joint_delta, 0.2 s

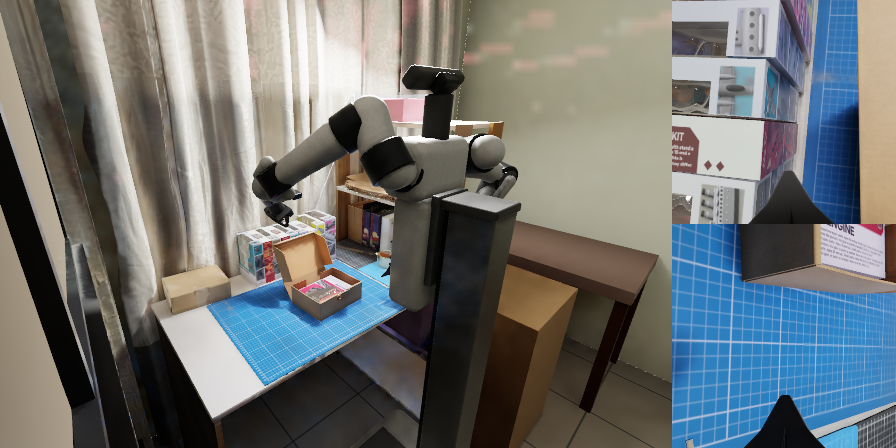R joints 17 84 -46 -130 -36 11 13, 250 -170 88, 63 45 -63, 70 0 71, 0. L joints -52 22 -53 -67 5 18 -52, 586 30 241, 18 -49 -85, -98 -5 -18, 0. Camera -440 664 679, 71 -62 -34, -66 -76 0

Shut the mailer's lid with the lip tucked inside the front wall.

L506495503506491497500500
